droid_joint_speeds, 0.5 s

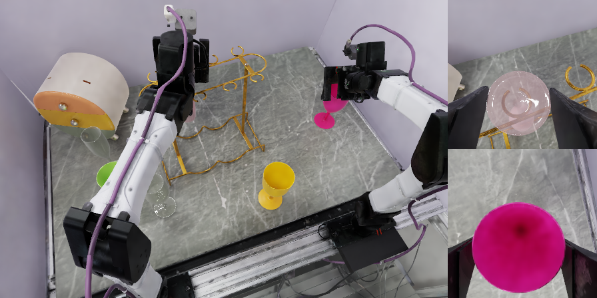R joints -15 88 63 -22 1 0, 384 -405 145, 66 -18 -73, -26 -97 0, 91. L joints -33 97 96 -14 -19 2, 462 69 351, 94 -24 -24, -27 -96 -9, 69. Camera -85 147 833, 49 -16 -86, -32 -95 0

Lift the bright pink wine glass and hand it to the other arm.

[0.00, 0.00, 0.00, 0.00, 0.00, 0.00, 0.55, 0.00, 0.00, -0.01, 0.01, 0.01, 0.02, 0.09]
